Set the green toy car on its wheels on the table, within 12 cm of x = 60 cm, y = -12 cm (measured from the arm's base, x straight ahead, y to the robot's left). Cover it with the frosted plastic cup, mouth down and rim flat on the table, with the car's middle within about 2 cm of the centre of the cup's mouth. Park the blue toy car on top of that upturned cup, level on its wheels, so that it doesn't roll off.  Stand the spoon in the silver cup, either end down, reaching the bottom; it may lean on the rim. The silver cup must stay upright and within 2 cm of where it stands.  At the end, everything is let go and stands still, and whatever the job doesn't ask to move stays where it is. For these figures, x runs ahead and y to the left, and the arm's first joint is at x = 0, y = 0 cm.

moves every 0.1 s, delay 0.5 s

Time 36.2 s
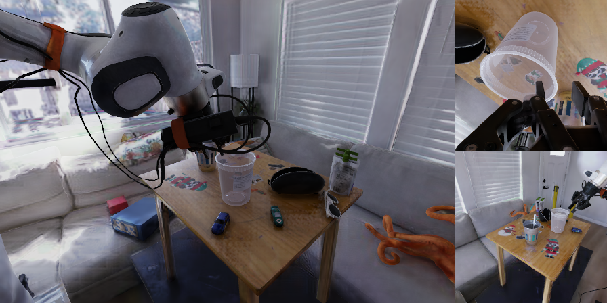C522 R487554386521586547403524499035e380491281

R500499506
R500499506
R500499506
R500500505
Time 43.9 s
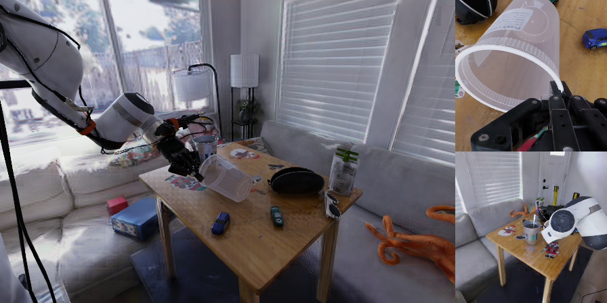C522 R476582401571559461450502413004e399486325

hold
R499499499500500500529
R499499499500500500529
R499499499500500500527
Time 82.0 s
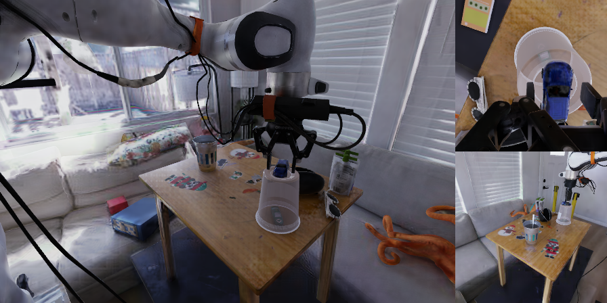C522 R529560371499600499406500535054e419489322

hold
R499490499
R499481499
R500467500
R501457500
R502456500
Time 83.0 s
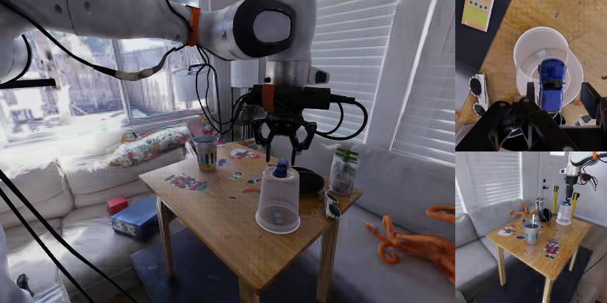C522 R528553371499600500406499535053e419489321

R507504500
R507504500
R507504501
R507504501
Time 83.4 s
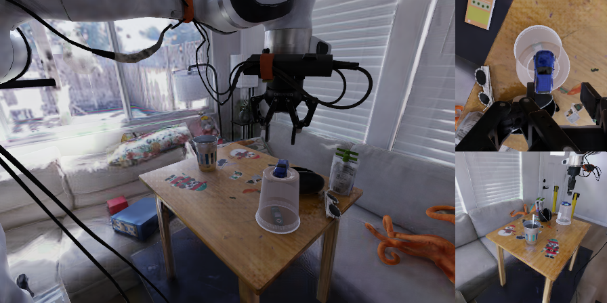C522 R527541371500600501406499535053e419489321

R505502501
R503501500
hold
hold
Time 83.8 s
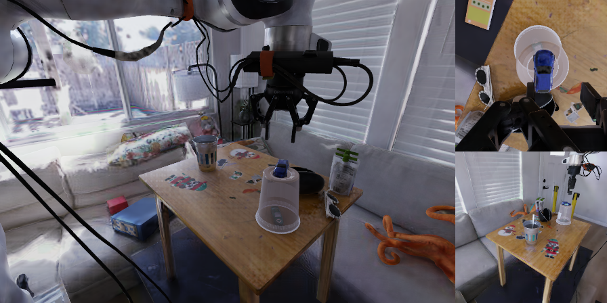C522 R527540371500600501406499535053e419489321

R499498500
hold
hold
hold
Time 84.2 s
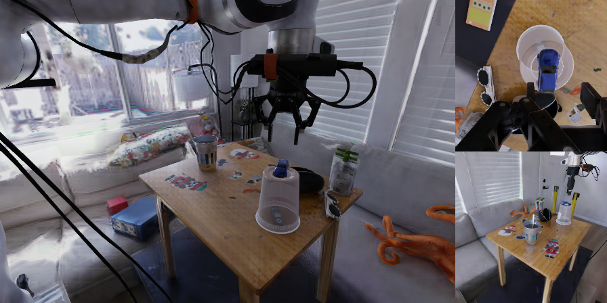C522 R528542371499600500406499535053e420490323

hold
hold
hold
hold
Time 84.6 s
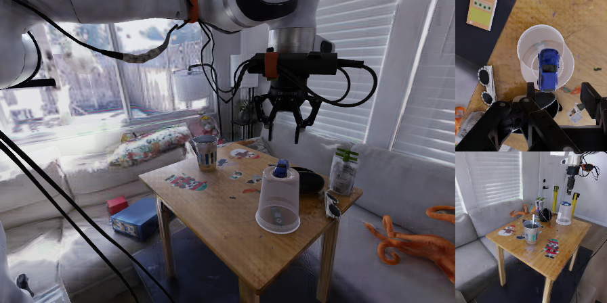C522 R529541371500600500406500535053e421490323

hold
hold
hold
hold
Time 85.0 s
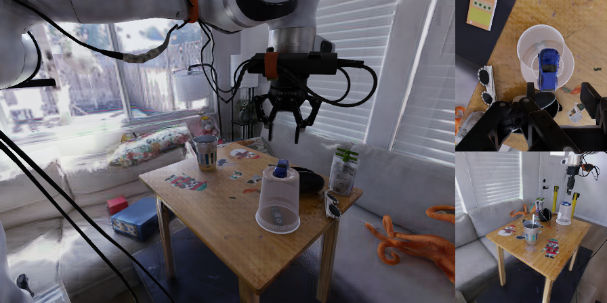C522 R529541371500600500406500535053e421490323

hold
hold
hold
hold
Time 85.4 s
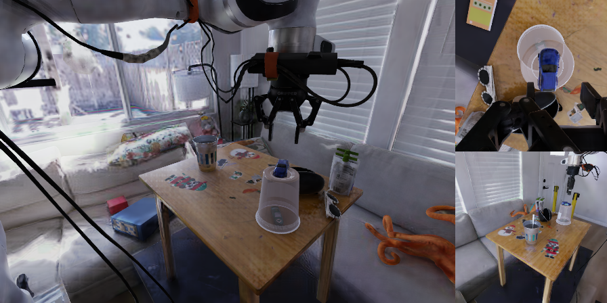C522 R529541371500600500406500535053e421490323

done
